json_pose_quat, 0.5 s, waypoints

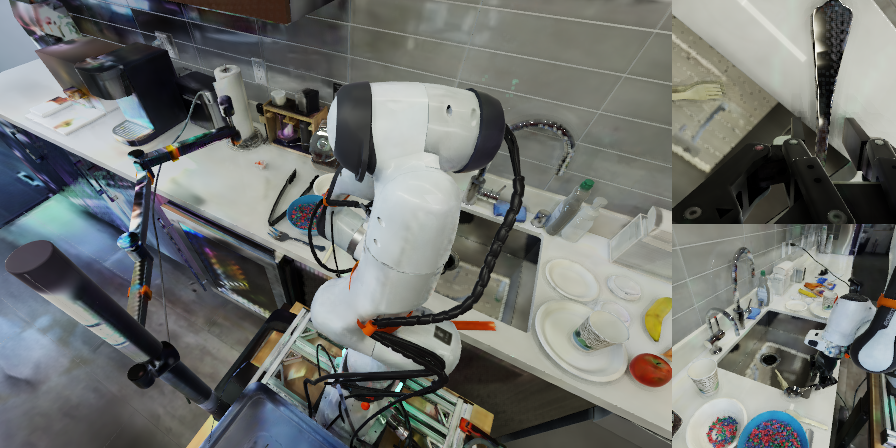R 318 155 193, 10 9 -99, -70 71 -1, 35. Camera -223 -43 1052, 55 34 -76, 52 -86 0
{"arm": {"position": [0.318, 0.155, 0.193], "rotation": [0.063, -0.377, 0.924, 0.023], "gripper": 0.035}}

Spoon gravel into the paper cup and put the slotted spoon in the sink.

{"arm": {"position": [0.319, 0.156, 0.191], "rotation": [0.065, -0.381, 0.922, 0.025], "gripper": 0.033}}
